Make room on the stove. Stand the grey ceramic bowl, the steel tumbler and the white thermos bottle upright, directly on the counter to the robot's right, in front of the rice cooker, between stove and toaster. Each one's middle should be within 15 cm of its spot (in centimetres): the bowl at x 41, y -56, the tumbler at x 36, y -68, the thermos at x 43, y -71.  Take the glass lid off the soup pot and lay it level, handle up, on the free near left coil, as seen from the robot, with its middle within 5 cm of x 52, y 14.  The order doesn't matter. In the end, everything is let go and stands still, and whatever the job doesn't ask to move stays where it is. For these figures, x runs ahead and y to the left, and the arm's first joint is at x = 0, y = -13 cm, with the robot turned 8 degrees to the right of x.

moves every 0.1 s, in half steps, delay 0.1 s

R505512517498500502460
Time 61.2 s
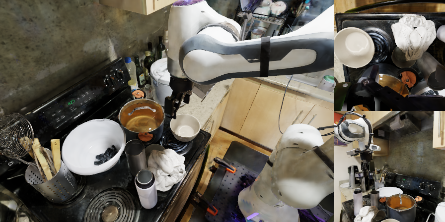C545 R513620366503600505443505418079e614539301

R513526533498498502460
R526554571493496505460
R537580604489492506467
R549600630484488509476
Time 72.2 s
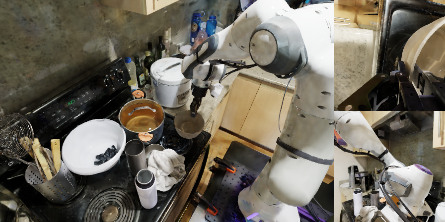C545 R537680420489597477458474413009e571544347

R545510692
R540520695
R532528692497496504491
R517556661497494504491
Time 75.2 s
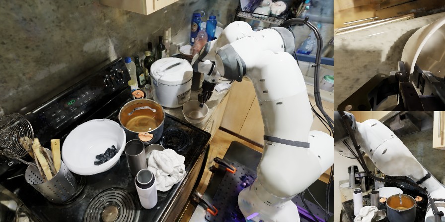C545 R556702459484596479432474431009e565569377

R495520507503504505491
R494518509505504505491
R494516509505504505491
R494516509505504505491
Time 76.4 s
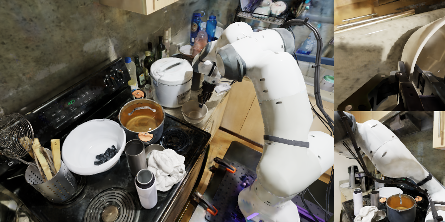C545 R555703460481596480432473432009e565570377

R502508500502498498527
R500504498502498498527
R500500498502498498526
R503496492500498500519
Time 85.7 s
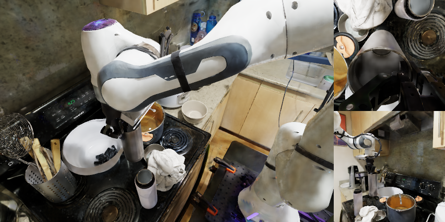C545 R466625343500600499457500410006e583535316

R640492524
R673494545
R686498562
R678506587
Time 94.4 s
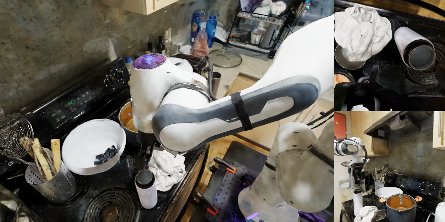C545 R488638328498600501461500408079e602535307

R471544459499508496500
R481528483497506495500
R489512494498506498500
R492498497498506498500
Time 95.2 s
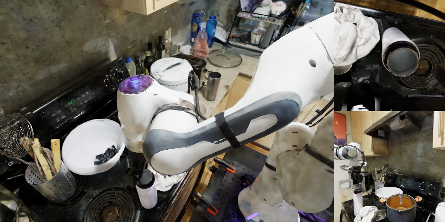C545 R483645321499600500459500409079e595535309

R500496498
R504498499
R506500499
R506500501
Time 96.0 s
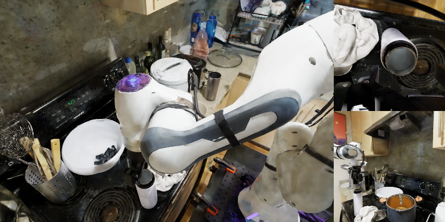C545 R483644321500600499458500409079e595534309

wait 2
R500520502
R497538504
R493558505
R491572507
R489570506
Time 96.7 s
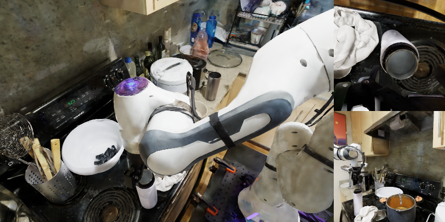C545 R483648321502600499457500410079e592534310

R491560507
R493538507503498507460
R495522505503498507460
R497510506505498507460
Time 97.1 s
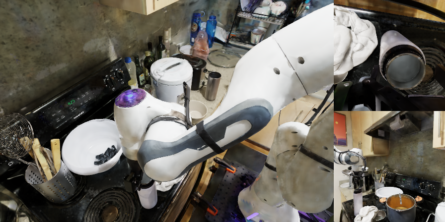C545 R482656321503600498457499410072e587534312

R499506506505498507460
R499506504505498507460
R499506504505498507460
R502494502503498505460
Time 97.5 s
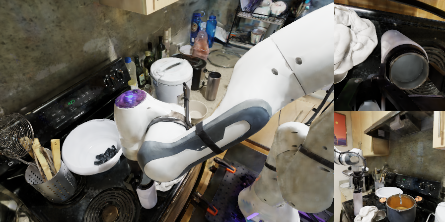C545 R481656321502600498457499410060e586534312

R506484499503498505490
R511454494
R514426488
R516384487
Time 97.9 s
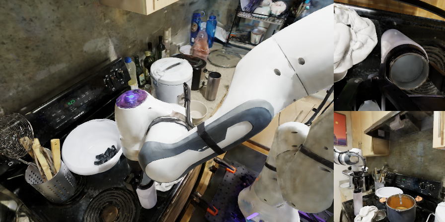C545 R481655321501600499458499409060e588534311

R517352485
R511330486
R508322487
R508340491
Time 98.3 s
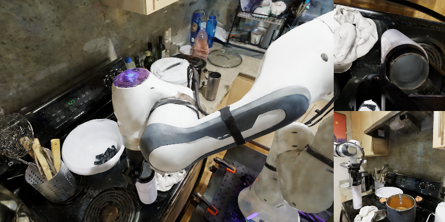C545 R483637319500600500459500409060e598535308

R505362495
R504396499
R502422500
R502452500
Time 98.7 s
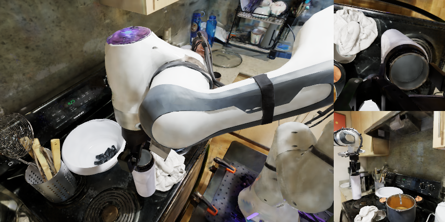C545 R483618318499600500459500409060e604536306

R502468500
R502478500
R502482500
R502482500
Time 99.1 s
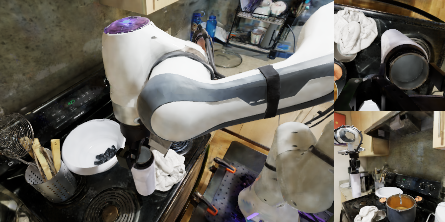C545 R483616318499600500459500409060e604536306

R502482500
R500482502
R500488502
R498494502
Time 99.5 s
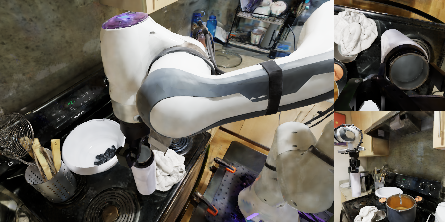C545 R484614318500600500458500409060e604536307

hold
hold
hold
hold
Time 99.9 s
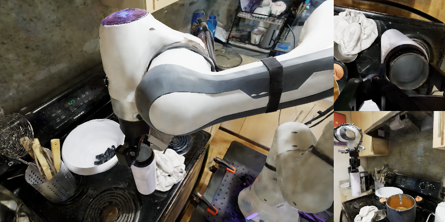C545 R484614318500600500458500409060e604536307

hold
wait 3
R511500520
R519500542
R542502588
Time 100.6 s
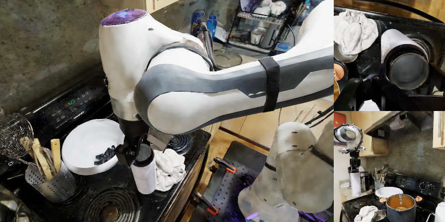C545 R484614319500600499457500410060e604536307

R562502626
R581502658
R591504668
R596506666
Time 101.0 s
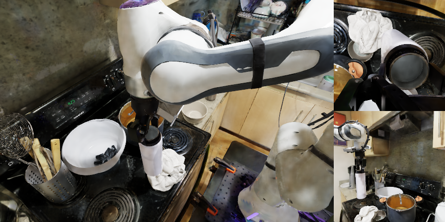C545 R490613338501600499456500410060e605536307

R597508660502494502490
R593510656502494502490
R590510653502494502490
R587510655502492502490
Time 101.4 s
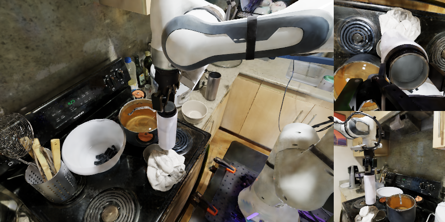C545 R505613369500600499455499411060e608536308

R583510656502492500490
R576508661502492500490
R569508666502492500490
R564508671502492500490
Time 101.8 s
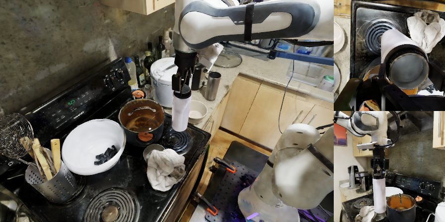C545 R519614392500600499455499411060e606536312

R562508675502492498490
R561508679502492498490
R559508680502492498490
R561508681502492498490
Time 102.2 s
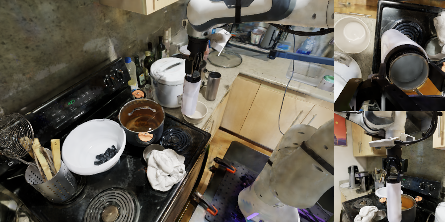C545 R531614418499600499455499411060e598535320

R559508680500492498490
R555508680500494500490
R555508680498494500490
R555508680498494500490
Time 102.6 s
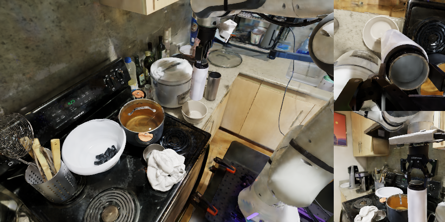C545 R542615440500600500455500411060e588536331

R556506682498492498490
R553516677498492498490
R550526673498492498490
R535564640500492498490
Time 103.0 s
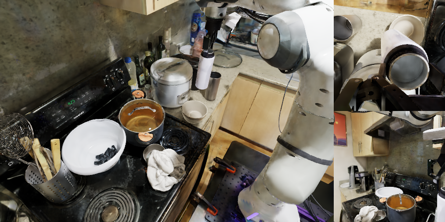C545 R553616465499600500455499411060e576543348

R522596609500492498490
R504636561500492498490
R490660533502494500490
R483664515504494503490
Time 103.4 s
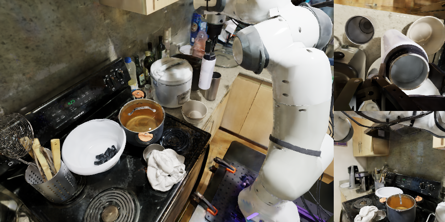C545 R559631479501600498456498410060e570553363

R482662501505494505490
R487634496505496505490
R491608492505496505490
R493574493505496505490
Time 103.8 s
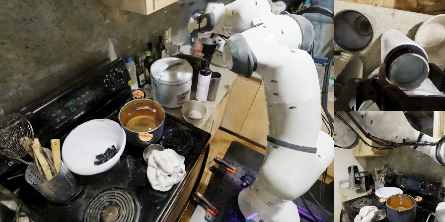C545 R557656480503600497456498410060e566559368

R493550495507496507490
R494530497507496507490
R494518499507496507490
R494514499505496505490
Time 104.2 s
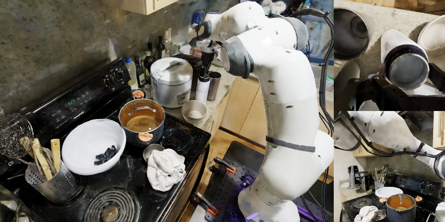C545 R557665479502600497456498410060e565561369

R494512499505496505490
R494514499505496505490
R494516499507496505490
R494512499507496505490
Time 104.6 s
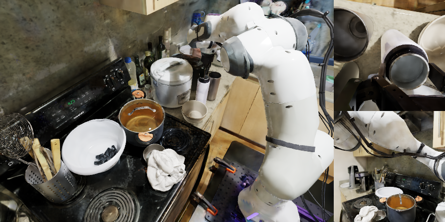C545 R557666479502600497456498410060e565561370

R494510499505496505490
R494510499505496505490
R494510499505496505490
R494510499505496505490
R494510499505496505490
R494510497505498505490
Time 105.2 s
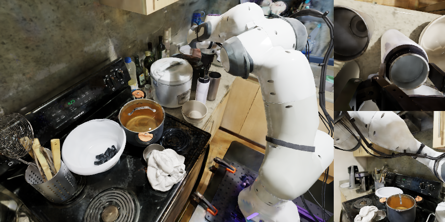C545 R557666480501600498457499410060e565561370

R497510495
R497510493
R499510494
R499510494
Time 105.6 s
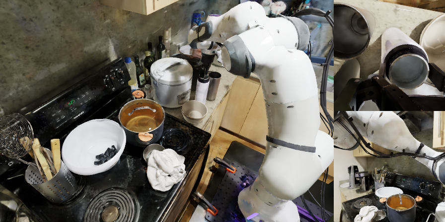C545 R556666480500600500458500409060e566560369

R499510494
R499510494
R499510496
R499508496498500498519
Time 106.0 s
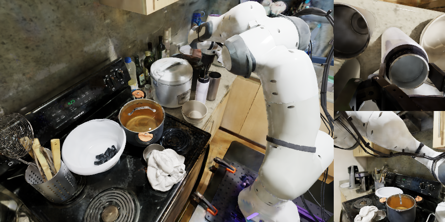C545 R556666480499600500458500409060e566560369

R500504498498500498519
R500502500498500498519
R502498502498500498514
R504470503498500498506
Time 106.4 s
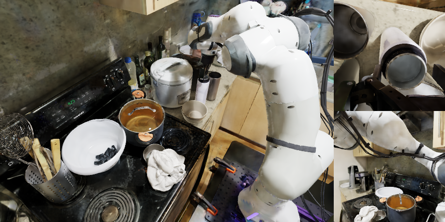C545 R556667480499600500458500409076e566560369

R504446503
R498408498
R494376489
R463376453495496495465
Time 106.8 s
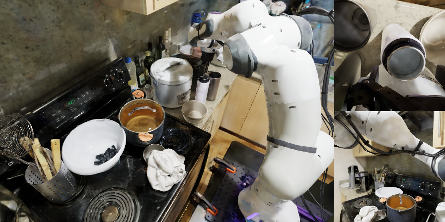C545 R555661481498600502459501409079e567558367

R434390422495494493465
R397424389495486493467
R377454366493480491475
R373474353493474491483
